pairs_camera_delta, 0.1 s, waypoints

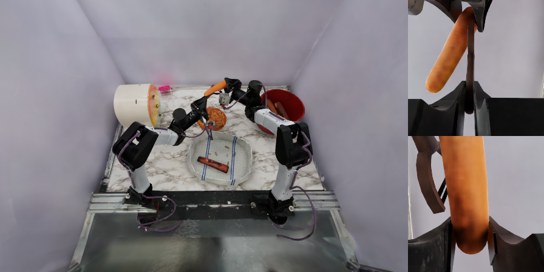R 109 -274 843, -77 -53 35, 7 -62 -78, 36. L 9 -183 817, 76 -62 21, 12 44 89, 10. Camera 853, 0 -49 -87

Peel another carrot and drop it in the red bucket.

R: position x=+2 y=+0 z=+3 rotation rx=-0.7 ry=+0.6 rz=+0.5 grip=-36 | L: position x=-17 y=+0 z=-32 rotation rx=+4.0 ry=+1.8 rz=-0.5 grip=-10
